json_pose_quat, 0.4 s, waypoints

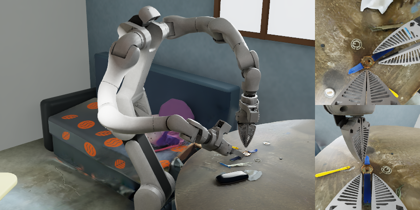R 486 -86 16, 46 70 -54, 83 -55 0, 25. L 501 -23 39, -1 3 -100, -90 -44 -1, 0. Camera 785 -1754 819, -36 87 -33, 92 39 0
{"right": {"position": [0.486, -0.086, 0.016], "rotation": [0.228, -0.772, -0.415, -0.423], "gripper": 0.025}, "left": {"position": [0.501, -0.023, 0.039], "rotation": [0.011, -0.850, 0.527, 0.012], "gripper": 0.000}}

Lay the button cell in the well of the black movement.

{"right": {"position": [0.486, -0.087, 0.016], "rotation": [0.227, -0.772, -0.415, -0.424]}, "left": {"position": [0.501, -0.003, 0.035], "rotation": [0.003, -0.801, 0.598, 0.007], "gripper": 0.021}}
